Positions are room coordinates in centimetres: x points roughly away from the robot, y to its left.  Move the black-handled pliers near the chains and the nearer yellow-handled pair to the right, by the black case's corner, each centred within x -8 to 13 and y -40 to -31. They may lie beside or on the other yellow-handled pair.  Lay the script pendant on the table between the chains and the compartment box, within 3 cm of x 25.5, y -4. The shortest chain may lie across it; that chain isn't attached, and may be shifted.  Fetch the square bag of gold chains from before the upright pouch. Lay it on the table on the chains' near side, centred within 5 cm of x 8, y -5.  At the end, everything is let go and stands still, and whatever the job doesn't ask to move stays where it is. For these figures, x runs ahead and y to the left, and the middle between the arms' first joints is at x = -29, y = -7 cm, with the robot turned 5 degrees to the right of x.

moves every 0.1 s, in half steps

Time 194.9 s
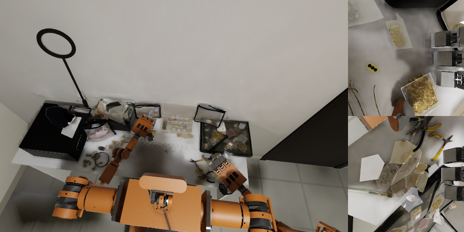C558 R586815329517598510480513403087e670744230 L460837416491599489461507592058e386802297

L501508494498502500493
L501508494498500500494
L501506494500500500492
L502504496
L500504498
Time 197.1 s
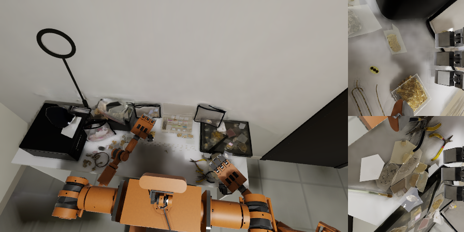C558 R586815329517598510480513403087e670744230 L459831414486599498463497593074e384802295

L493510493502500500509
L496508496
L498510500
L500510500
L500512500
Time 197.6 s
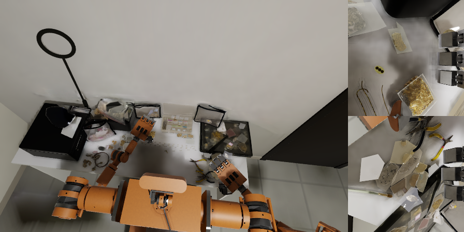C558 R586815329517598510480513403087e670744230 L458834413486599499463496593079e382802294

L500510500
L500508500498500500500
L500508500
L500506500498500498500
L500508498496500498495
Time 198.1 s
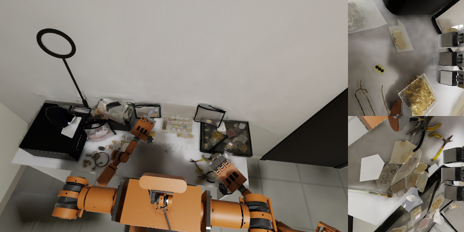C558 R586815329517598510480513403087e670744230 L458835414487599498463497593076e382801295

L500508498494498499495
L500506498
L500508498496500498500
L500508500496500498500
L500506500496500498500
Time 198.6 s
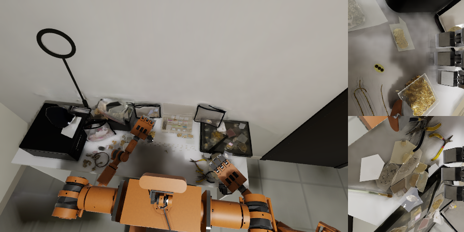C558 R586815329517598510480513403087e670744230 L458836414489599494462501593073e383802295

L500506498
L500506498496500500495
L500508496496500498495
L500508496496500498500
L500508496494500499500
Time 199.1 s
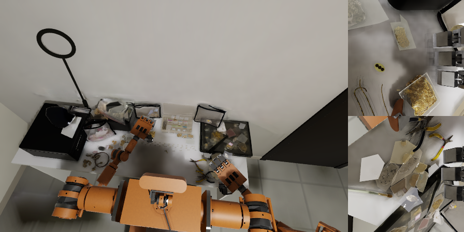C558 R586815329517598510480513403087e670744230 L458837414491599491462504592067e383802295

L500508496
L500506496498500500494
L499508494498500502493
L500508496
L500506496500500500495
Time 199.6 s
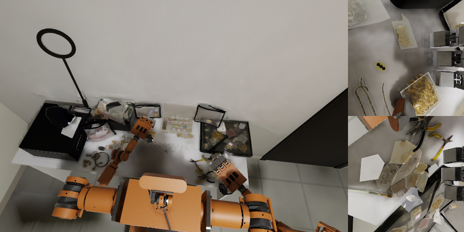C558 R586815329517598510480513403087e670744230 L459837413491599490462506592057e384802295

L499506494
L497508494
L498506496
L500504498
L500506498
L498504498
L498504498
L500506498
L500506498
L500504496498500502496
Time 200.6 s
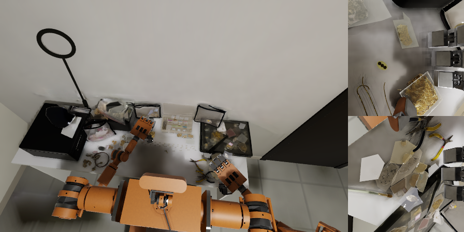C558 R586815329517598510480513403087e670744230 L459837413492599490462506592052e383802294

L497506494
L498502496504502504500
L500498496511502505500
L500496496513502507500
L502494498515504507500
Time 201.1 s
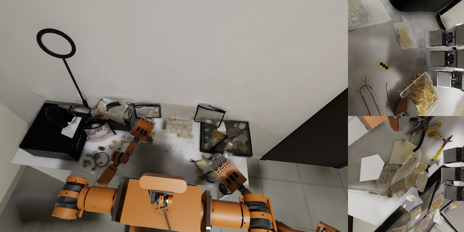C558 R586815329517598510480513403087e670744230 L458837412487599498463498593050e382802293

L500492498515502507500
L500490500513502507500
L500490500508502503500
L500488500506500501500
L500488500
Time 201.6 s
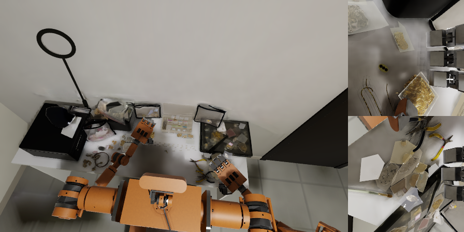C558 R586815329517598510480513403087e670744230 L458835412483598506465488593049e379801293

L500486500
L500492498
hold
hold
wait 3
L500492502498506504509
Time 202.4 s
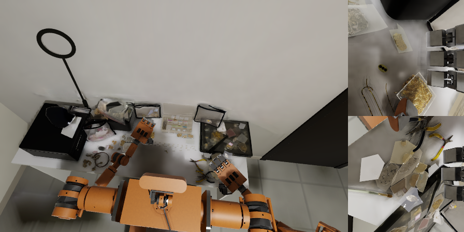C558 R586815329517598510480513403087e670744230 L458834411482598506466488593053e380801293

L502486504497510508509
L503482506496504519513
L503482506497498528513
L506486503497496530510
L508490501497496530509
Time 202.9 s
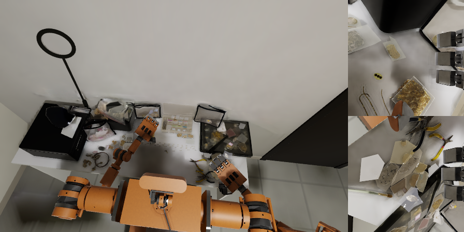C558 R586815329517598510480513403087e670744230 L459830413461592504470483594076e392803292

L506492499499494532500
L506496499499494532500
L506500497497494532500
L506500499497494532500
L506502499497496526500
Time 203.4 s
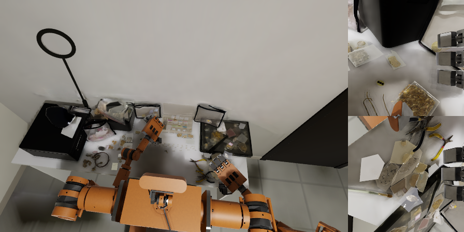C558 R586815329517598510480513403087e670744230 L460829413435576500471475593077e415801288

L504502500498496522500
L502502500499498514500
hold
hold
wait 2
L500502498500500500495
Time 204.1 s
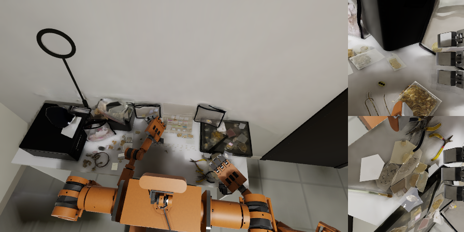C558 R586815329517598510480513403087e670744230 L461829413429571499472474592073e422800287

L500504498500500500495
L500504498
L500504498502500500500
L500506496
L500506496
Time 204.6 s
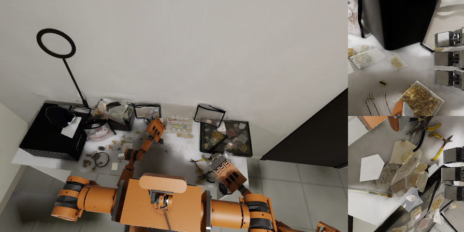C558 R586815329517598510480513403087e670744230 L460830412429571499472473592071e421800286

L500504498e484504504
L500504500e484504506
L496504502
L498504500
L500504500
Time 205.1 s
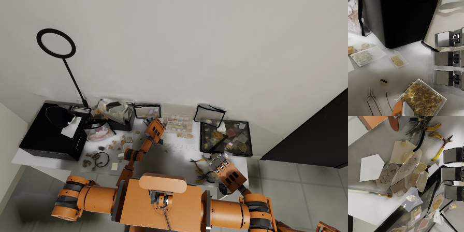C558 R586815329517598510480513403087e670744230 L460832412429571499472474592071e420800287

L500506500
L500506500
L500504500
hold
L500504500
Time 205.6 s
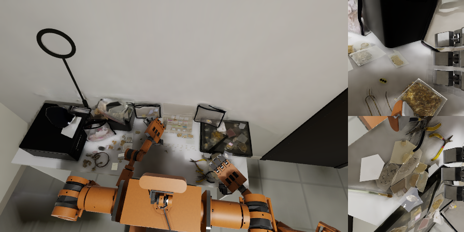C558 R586815329517598510480513403087e670744230 L460833412429571499472473592071e419800287

L500504500e486504503
L500500500
L500500500
hold
hold
L500502498498500498496
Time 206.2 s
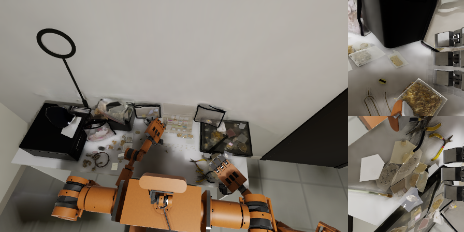C558 R586815329517598510480513403087e670744230 L460833412429571499472473592068e418801288

L500504498496500498500
hold
L500504498496500498495
L500504498494500499500
L500506500
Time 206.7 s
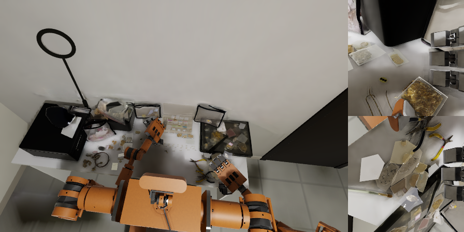C558 R586815329517598510480513403087e670744230 L460833412429571497473476593061e418801289

L502504500
L500502498496500500500e489502511
L500504498e487502513
hold
hold
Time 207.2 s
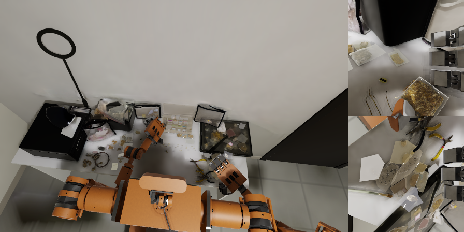C558 R586815329517598510480513403087e670744230 L460833412430571496472478593061e416801291

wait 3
L502506498
L502506498
L500504498500500498492
L500506496498500498492
L498504496
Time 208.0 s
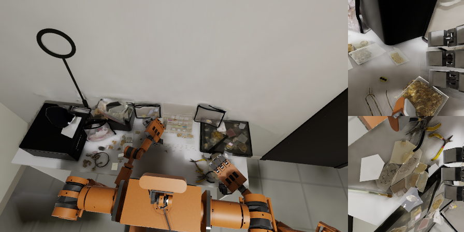C558 R586815329517598510480513403087e670744230 L460834412430571496472478594052e416801291

L500504496498500500493
L500504496498500500495
L500504496
hold
Le492502505
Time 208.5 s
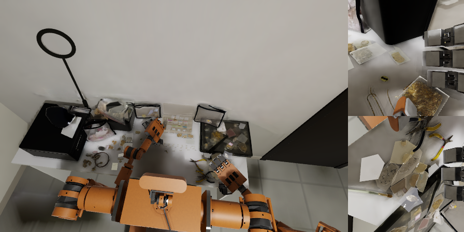C558 R586815329517598510480513403087e670744230 L460834411430571496472479594045e416801291

Le493502507
hold
hold
hold
L500498498
L500496498
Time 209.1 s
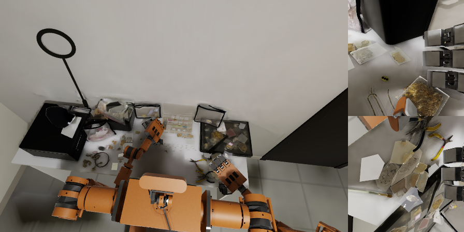C558 R586815329517598510480513403087e670744230 L459834411430571495472479594045e415801291

L502494498
L502494500502500500500
L500494500
L500492500
L500492500
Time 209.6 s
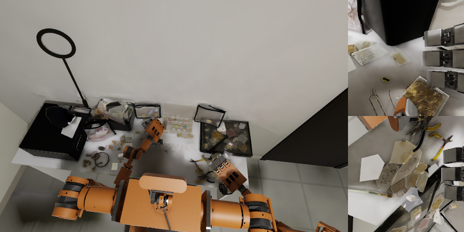C558 R586815329517598510480513403087e670744230 L459833411430571495472479594045e415801291

L500494500
L500496500
hold
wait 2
L502496496
L503490494
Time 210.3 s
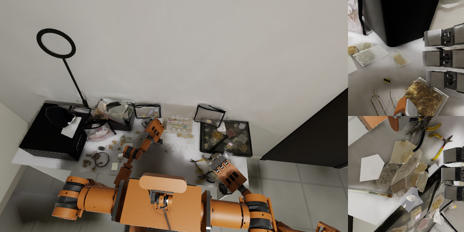C558 R586815329517598510480513403087e670744230 L459832411430571495472479594045e414801291

L507482485502502500500
L510478477
L512486477500504500500
L512492475500506500500e485504493
L514494475
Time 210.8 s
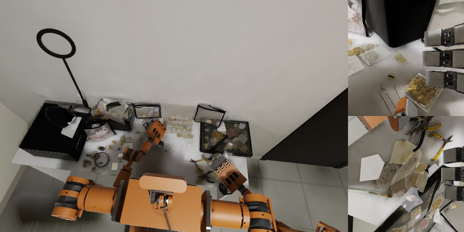C558 R586815329517598510480513403087e670744230 L462828405430571498475478594045e414802287

L512494477500504500500
L508496481e489502495
L512498481500504500500
L512500479500506502500
L514500475500506500500
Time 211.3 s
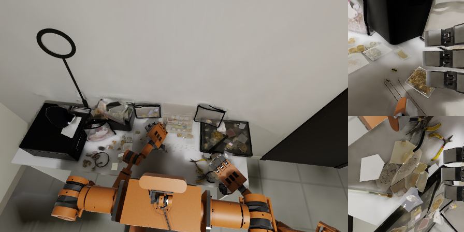C558 R586815329517598510480513403087e670744230 L466827399430571501479478595045e412802285

L514500475500506500500
L514500475
L514500475500504500500
L506502483
L509500485500504500500
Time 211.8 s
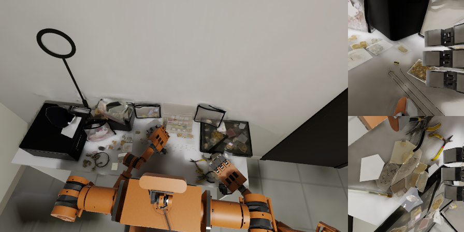C558 R586815329517598510480513403087e670744230 L469827393430571504483478596045e410802281

L512500479500506500500
L514500475500506500500
L514502475500506500500
L514502475
L514500475500504500500
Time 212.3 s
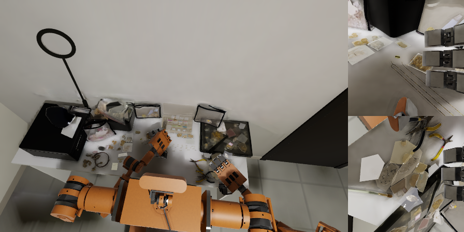C558 R586815329517598510480513403087e670744230 L472828387430571507488478597045e409802277

L508500483
L510500483500504500500
L512500479500506500500
L514500475500506500500
L514502475500506500500
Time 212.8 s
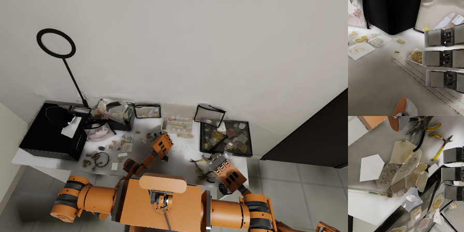C558 R586815329517598510480513403087e670744230 L475827381431571510492478597045e408802274

L514500475
L514500477500504500500
L508502483
L508500483500504500500
L512500477500506500500
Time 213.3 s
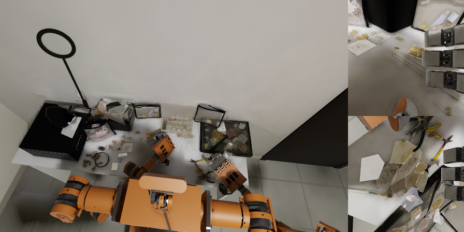C558 R586815329517598510480513403087e670744230 L478827376431571513496478597045e407802271

L514498477500506500500
L514500475500506500500
L514500477
L514502475500504500500
L508502483
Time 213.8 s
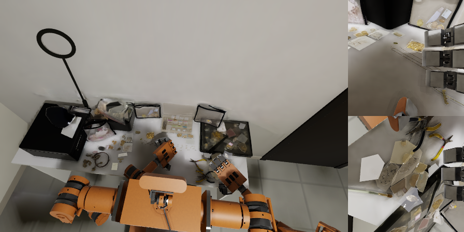C558 R586815329517598510480513403087e670744230 L482828369432571516500478598045e405801267

L509502485500504500500
L510502481
L510502481500504500500
L508504483
L509502485500504500500
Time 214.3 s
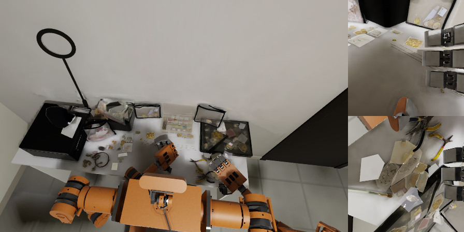C558 R586815329517598510480513403087e670744230 L484828365432571518503478597045e405801265

L509504485
L507502489e505496485
L505504491
L505506491
L505506491
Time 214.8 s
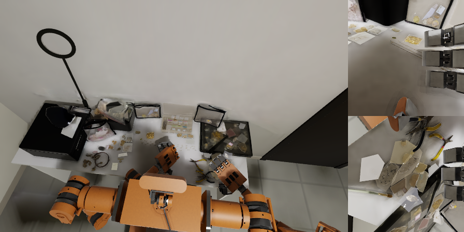C558 R586815329517598510480513403087e670744230 L486829362432571519504478597045e405800263

L503506492
L503506494500502500500
L503504494
L503502494
L502502496
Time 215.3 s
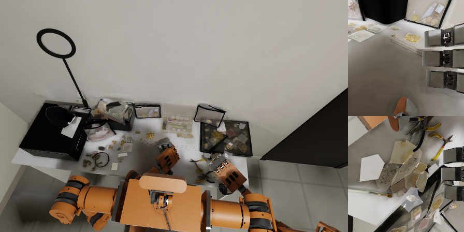C558 R586815329517598510480513403087e670744230 L487830360433571520505478597045e405800261

L502504498
L502504498
L502504498
L502504496
L502502498
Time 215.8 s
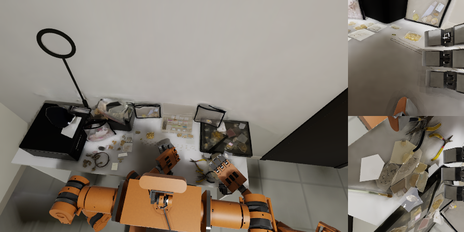C558 R586815329517598510480513403087e670744230 L487831360432571520505478597045e405799260

L502502500
L500504500
L500506500
L500504500
L500504500
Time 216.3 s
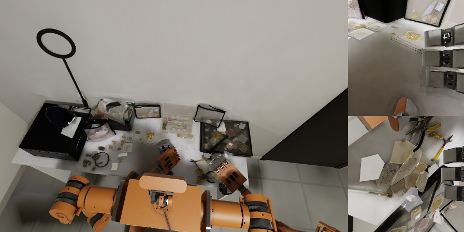C558 R586815329517598510480513403087e670744230 L487832360433571520506478597045e405799260

L500506500
L500506500
L500504500
hold
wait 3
R491500509 L498494500500498498506
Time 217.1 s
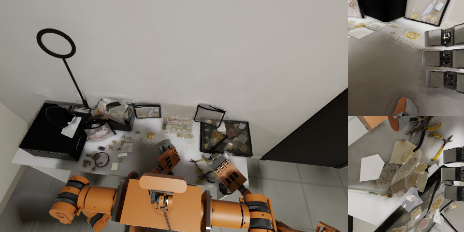C558 R586816329517598510480513403087e670745230 L488833359433571520506478597048e405799260

R481500516498498500500 L496486502500496496506
R485502510 L498488502
R487500513500498500510 L498492502500496496511
R482500518500498500510 L494490505499494494510
R478498520 L493488507500494496500
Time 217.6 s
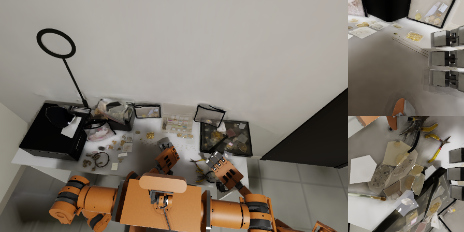C558 R582816332516598509482512402097e668750231 L487830360435574517501478598060e406799258

R478498518498498500500 L495488507500494496500
R478498518 L495490507499494494500
R481500514498498498500 L494492505500496496500
R481500516498498498510 L495494507500494496508
R480500518500498500510 L493494509499492494508
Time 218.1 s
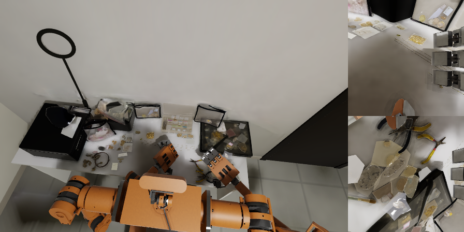C558 R576815337517598507484510402105e665759233 L485828362437577513495479598066e409798256

R478500518498498500500 L491496509499492494500
R480498520 L491496509499494494500
R480498520 L491496509499494494500
R478498520500498500500 L491496511499492494500
R478500518498496500500 L491496509497492494500
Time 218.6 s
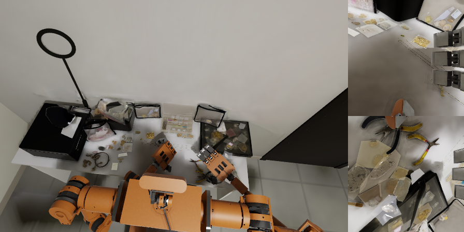C558 R570815342516598507486509401106e661767237 L483827364441580509487480597067e411797254

R485500512 L494496505500496496500
R485500512498498498507 L493498507499494494505
R481500516498498498507 L491500511499492492506
R480498520 L489500511499492494500
R480500518498498500500 L489498511499492494500
